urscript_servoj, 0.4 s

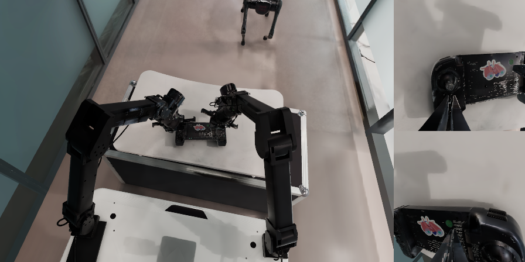R joints 17 133 98 -40 -23 29, 440 -74 39, 5 44 -90, -12 -89 -44, 0. L joints -30 121 83 -29 4 -36, 405 51 64, 27 -25 -93, 6 -96 28, 5. Camera -91 -45 904, 50 3 -86, 10 -100 3
servoj([0.3002, 2.3198, 1.7099, -0.6905, -0.4000, 0.5115]) # right
rq_move(255) # right
servoj([-0.5284, 2.1065, 1.4444, -0.5064, 0.0614, -0.6253]) # left
rq_move(240) # left

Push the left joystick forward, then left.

servoj([0.3015, 2.3304, 1.6906, -0.6821, -0.3800, 0.5089]) # right
servoj([-0.5234, 2.1122, 1.4524, -0.5063, 0.0598, -0.6201]) # left
rq_move(242) # left
